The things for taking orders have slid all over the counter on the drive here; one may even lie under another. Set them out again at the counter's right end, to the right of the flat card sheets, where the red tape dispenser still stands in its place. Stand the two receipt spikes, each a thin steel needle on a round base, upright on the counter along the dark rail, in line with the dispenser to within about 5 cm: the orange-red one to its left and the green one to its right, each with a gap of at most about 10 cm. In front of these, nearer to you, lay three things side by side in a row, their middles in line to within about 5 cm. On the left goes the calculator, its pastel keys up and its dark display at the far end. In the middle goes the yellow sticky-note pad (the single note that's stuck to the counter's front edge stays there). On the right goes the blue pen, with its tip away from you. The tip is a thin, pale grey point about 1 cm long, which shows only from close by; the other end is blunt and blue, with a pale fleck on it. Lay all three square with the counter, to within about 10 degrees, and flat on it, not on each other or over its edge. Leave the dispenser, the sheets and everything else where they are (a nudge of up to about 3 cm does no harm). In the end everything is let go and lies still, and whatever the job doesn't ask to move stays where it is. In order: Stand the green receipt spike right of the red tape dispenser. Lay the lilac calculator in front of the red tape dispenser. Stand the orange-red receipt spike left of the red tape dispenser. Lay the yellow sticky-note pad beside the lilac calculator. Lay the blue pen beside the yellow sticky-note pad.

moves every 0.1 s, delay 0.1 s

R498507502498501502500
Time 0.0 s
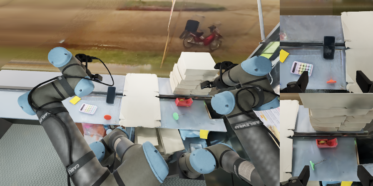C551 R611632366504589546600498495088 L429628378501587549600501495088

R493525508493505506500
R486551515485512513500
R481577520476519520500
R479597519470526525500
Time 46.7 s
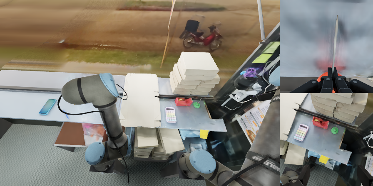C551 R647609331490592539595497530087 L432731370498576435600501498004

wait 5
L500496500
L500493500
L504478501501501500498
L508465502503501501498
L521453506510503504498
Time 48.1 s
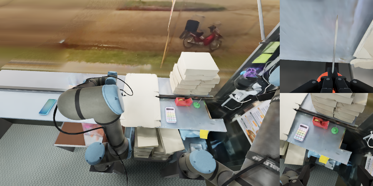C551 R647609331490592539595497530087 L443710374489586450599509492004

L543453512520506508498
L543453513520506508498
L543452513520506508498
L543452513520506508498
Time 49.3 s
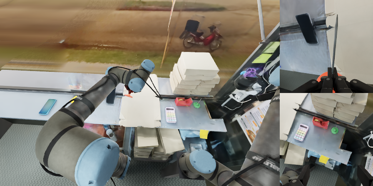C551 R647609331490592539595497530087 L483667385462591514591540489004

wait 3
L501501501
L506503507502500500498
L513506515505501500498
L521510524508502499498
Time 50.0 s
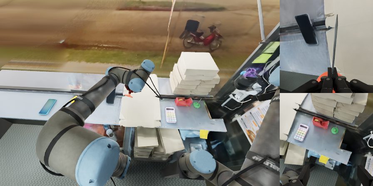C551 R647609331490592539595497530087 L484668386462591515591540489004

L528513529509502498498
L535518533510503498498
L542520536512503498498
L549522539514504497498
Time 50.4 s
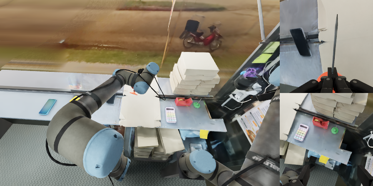C551 R647609331490592539595497530087 L494673397464590527592539491004

L554523538515503495498
L558525536516504494498
L562526532517503493498
L564528527517504493498
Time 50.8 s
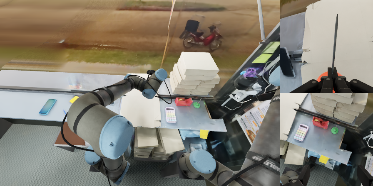C551 R647609331490592539595497530087 L514681410472585545594535494004

L565530520516503492498
L565528515516504491498
L564528508516503490498
L561528502516504490498
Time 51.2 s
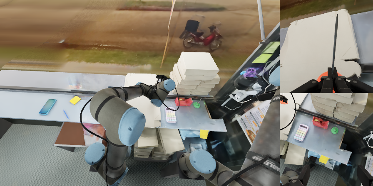C551 R647609331490592539595497530087 L537692418482576563597526496004

L556527497515503490498
L551526493513503490498
L546525489511502490498
L541522486510503490498
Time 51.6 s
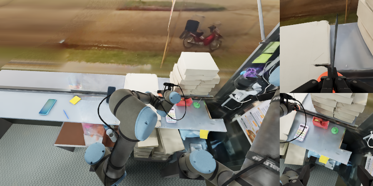C551 R647609331490592539595497530087 L557701416494565576599514496004

L535520485509502491498
L528517485508502492498
L521515487506501494498
L515510490505501495498
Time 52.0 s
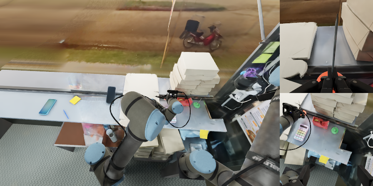C551 R647609331490592539595497530087 L569708411503556583600503494004

L509507493503501497498
L504503497
L501501499
hold
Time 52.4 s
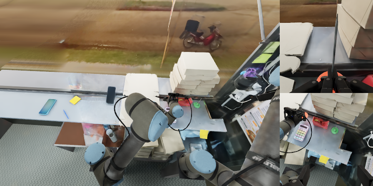C551 R647609331490592539595497530087 L572710409506553585600500493004

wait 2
L500505500
L500509500
L500513500
L500515500
L500516500
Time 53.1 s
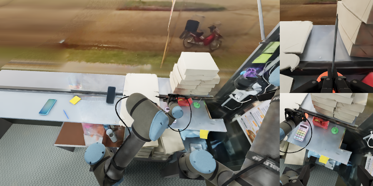C551 R647609331490592539595497530087 L572713409506553585600500493004

L501517500499500501498
L501516500
L501516500
L501514500
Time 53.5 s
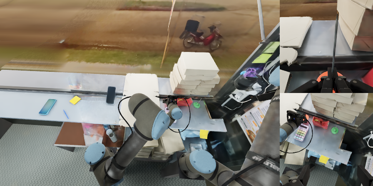C551 R647609331490592539595497530087 L572719409505554584600501493004

L501511500
L501507500
L501505500
L501504500
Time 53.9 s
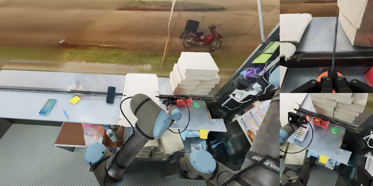C551 R647609331490592539595497530087 L572723409505554584600501493004

L501503500
hold
hold
L501500500500500499526
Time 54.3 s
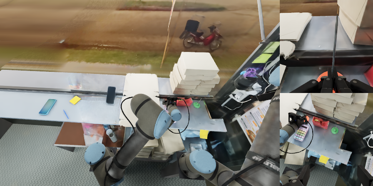C551 R647609331490592539595497530087 L572724409505554584600501493004

L501500500500500499526
L501500500500500500525
L500500500500500500511
hold
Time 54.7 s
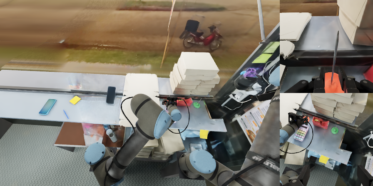C551 R647609331490592539595497530087 L572724409506554584600500493029

hold
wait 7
L500498499
L500496497
L499487489500500500540
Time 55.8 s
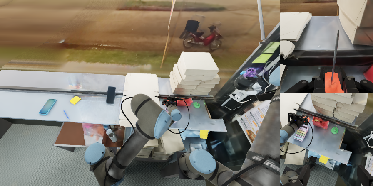C551 R647609331490592539595497530087 L572724409506554584600500493029

L499480482500500500540
L498468472500500500540
L498462466500500500540
L499464469501500500532
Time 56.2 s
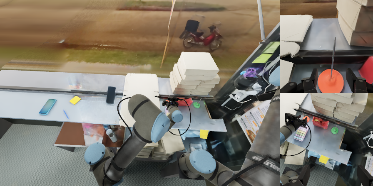C551 R647609331490592539595497530087 L571716402506554584600500493063

L499473476501500500519
L500487489500500500505
L500493495
hold
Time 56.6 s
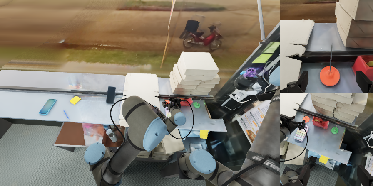C551 R647609331490592539595497530087 L571708394506554584600500493088

hold
hold
hold
hold
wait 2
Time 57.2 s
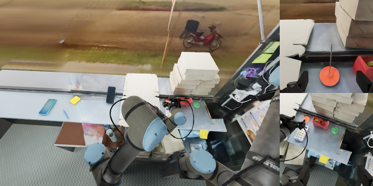C551 R647609331490592539595497530087 L571708394506554584600500493088

hold
L491498505499498500500
L468491518497492498500
L432482533493484495500
L397475541489476491500
L368473536487470488500
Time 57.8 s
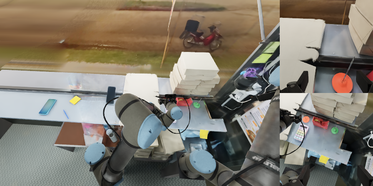C551 R647609331490592539595497530087 L556703402498558581600496506088

L351476521486465486500
L345483499486462485500
L352490478487461484500
L370497462489462485500
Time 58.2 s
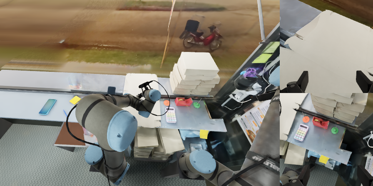C551 R647609331490592539595497530087 L504695408477573564586484549088

L394503455491466486500
L424506457493473489500
L455506469496483493500
L481504485498492497500
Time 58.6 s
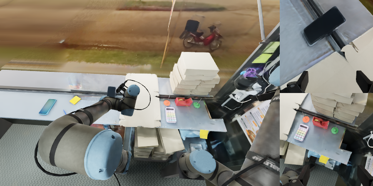C551 R647609331490592539595497530087 L468695393468584544557479580088

L495503496
L500502499
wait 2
L497502503499499499500
L487503513498494497500
L471505529497486494500
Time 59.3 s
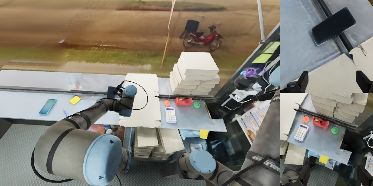C551 R647609331490592539595497530087 L464696391468585541552479583088

L452508543496477492500
L433511552495471489500
L414515555495466487500
L396518554496461485500
